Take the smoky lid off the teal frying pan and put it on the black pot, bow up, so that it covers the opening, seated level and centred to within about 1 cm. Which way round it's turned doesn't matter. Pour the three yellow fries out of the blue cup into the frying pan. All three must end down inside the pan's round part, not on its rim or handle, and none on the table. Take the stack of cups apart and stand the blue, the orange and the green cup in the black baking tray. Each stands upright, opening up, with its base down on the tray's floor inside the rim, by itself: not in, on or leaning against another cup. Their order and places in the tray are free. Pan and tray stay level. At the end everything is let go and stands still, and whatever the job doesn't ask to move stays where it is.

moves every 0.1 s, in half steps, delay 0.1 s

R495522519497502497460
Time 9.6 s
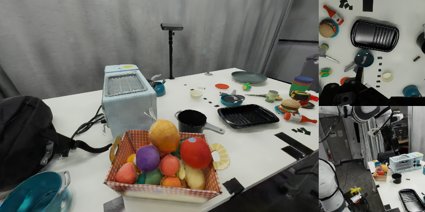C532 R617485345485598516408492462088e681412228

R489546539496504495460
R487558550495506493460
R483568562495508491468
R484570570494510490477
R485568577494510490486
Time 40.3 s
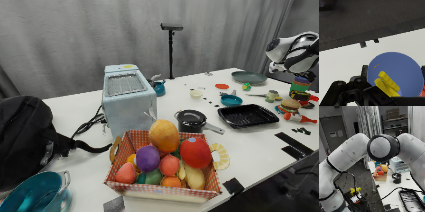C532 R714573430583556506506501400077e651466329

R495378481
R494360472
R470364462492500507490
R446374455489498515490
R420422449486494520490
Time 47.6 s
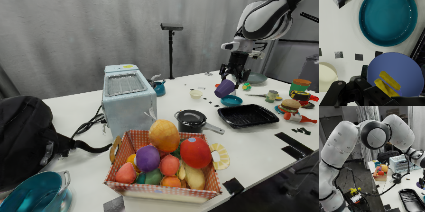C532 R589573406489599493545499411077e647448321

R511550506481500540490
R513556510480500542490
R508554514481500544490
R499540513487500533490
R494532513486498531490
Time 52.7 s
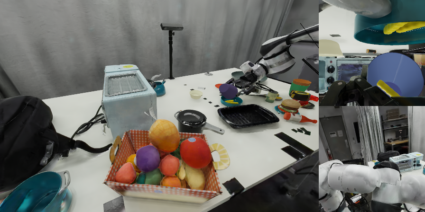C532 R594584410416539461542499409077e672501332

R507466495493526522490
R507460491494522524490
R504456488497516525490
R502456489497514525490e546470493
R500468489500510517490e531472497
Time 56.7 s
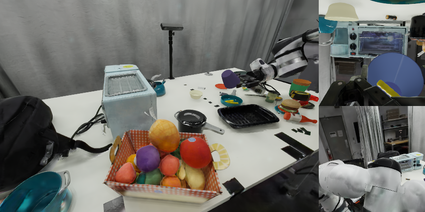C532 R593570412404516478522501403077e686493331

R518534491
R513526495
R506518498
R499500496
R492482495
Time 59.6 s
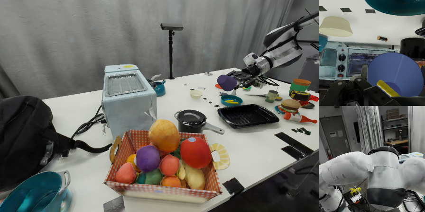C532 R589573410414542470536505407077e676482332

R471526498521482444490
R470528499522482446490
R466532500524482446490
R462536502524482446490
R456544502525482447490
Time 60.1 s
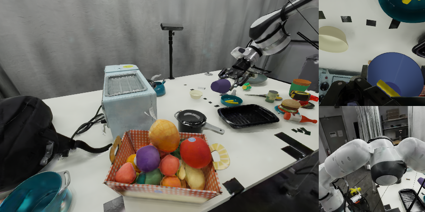C532 R582576410437570468550505414077e662472332

R450550504525484447490
R458560508521488460490
R468564512514494471490
R481564516510498481490
R488564520508500486490
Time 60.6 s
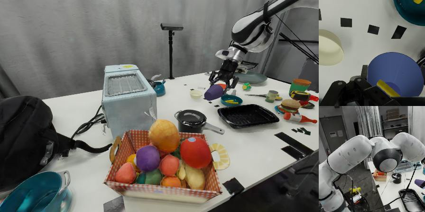C532 R575582407461588471560500420077e648470330

R489562521507502491490
R484558519506502493490
R481550518506502493490
R481546516505502496490
R482544515505504496490
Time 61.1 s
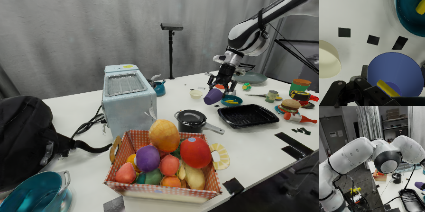C532 R575588408466590472562499421077e645474330

R484542515504504499490
R486542514504504499490
R486544514
R484540515
R484536515
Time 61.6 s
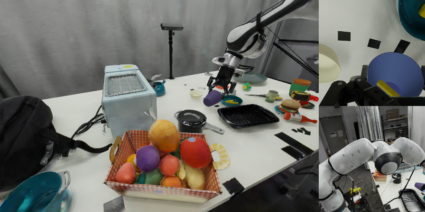C532 R575590408466590472562499421077e644476330

R484532515
R484530513
R485530512
R485526510
R488518507
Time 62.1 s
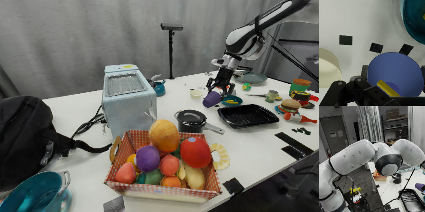C532 R574593409467591473562499421077e644478330

R491508505
R498502505
hold
hold
hold
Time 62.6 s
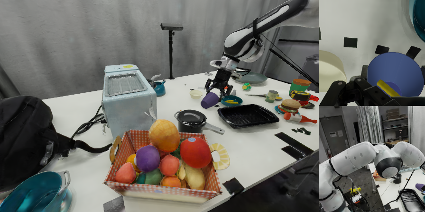C532 R573594410467591475561500421077e643481331

R503500497
R503500497
R503500497
R503500497
R503500497
R503500497
R503500497500500500514
R503500497499500498511
R500500496505500492511
R499500496512500482507
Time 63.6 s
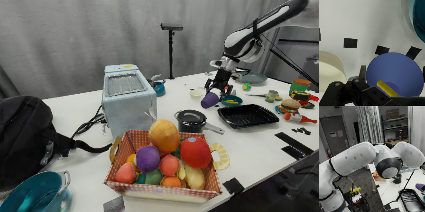C532 R573595410467591475561500420084e642481330

R494496496523500472500
R493488494528500461500
R494480490532500455500
R498472490533500453500
R503470492536500454500
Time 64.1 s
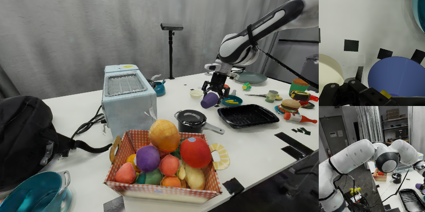C532 R571599410484598487561500420088e636478328

R509470496536500454500
R512472498534502455500
R512472498535502456500
R509474501535502456500
R507474502537502458500
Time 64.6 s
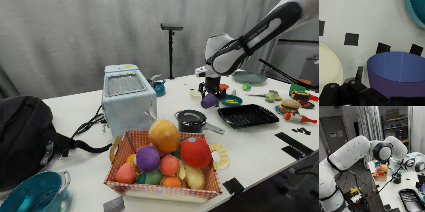C532 R570599409512599508561499421088e621473320

R505476502537502458500
R503480503535502458500
R501484504535502456500
R498486507536502456500
R494486511536502456500
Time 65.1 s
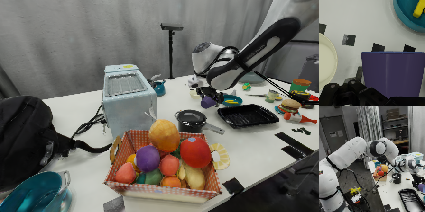C532 R571598407538588528561498421088e609475310

R487488516539502457500
R486486518529502469500
R485484521521500483500
R489480521512500493500
R494476524509502496500
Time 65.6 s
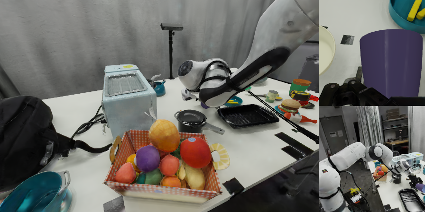C532 R570600406554574541561498421088e601485304

R496476519506504498500
R495478515506504498500
R493484509
R494492502
hold
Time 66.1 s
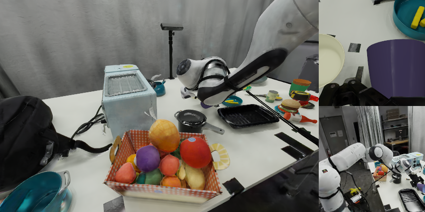C532 R570597409555572542561500421088e601487304

R499502496
R500502496
R500500496
R500500496
hold
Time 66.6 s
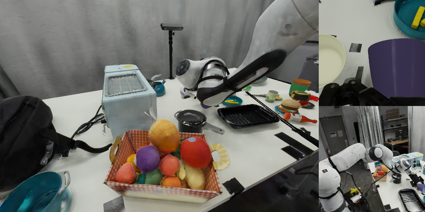C532 R570597409556571543560500420088e601487303

hold
hold
hold
R502498499498498501460
R502498499498498501460
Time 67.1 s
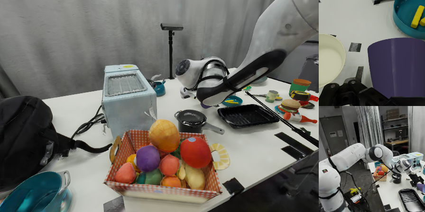C532 R570597409556571542560500420087e601487303

R501498497498498501460
R501498497498498501460
R501498497498498501460
R501498497498498501460
R503464497493500509460
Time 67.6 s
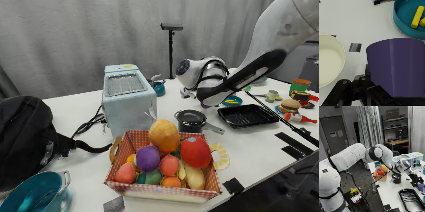C532 R570597409556571542560500420068e601486303

R504430499488500518490
R512412498480502531490
R522408496473504541490
R532424490467506547490
R538442483466504550490
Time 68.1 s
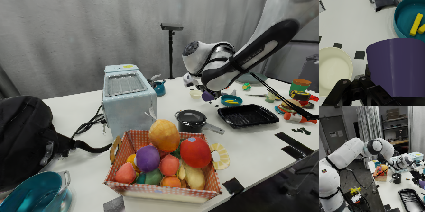C532 R571586410546581536559503419068e605473305

R538456481466504552490
R535462480468502551490
R530466482468502551490
R528466485470502550490
R526466490470502550490
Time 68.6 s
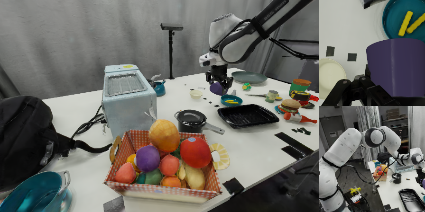C532 R579579409519597516555503416068e620455312

R525468492472502550490
R525472497473502551490
R524476501475502551490
R525482503475502551490
R526486505474502549490
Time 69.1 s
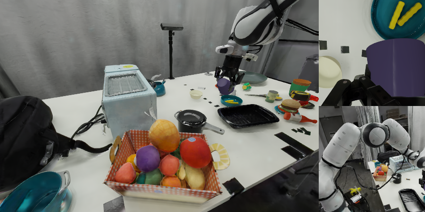C532 R584576408489599497551503414068e638449319

R525490503472502550490
R523494508472502550490
R522502513473504551490
R521508520473504551490
R518510525474504553490
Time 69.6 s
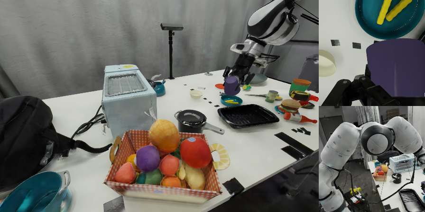C532 R591575405461590480547501412068e654452324

R518510530474504555490
R518510534474506555490
R521512537474506555490
R517522538480506547490
R511528539487506537490
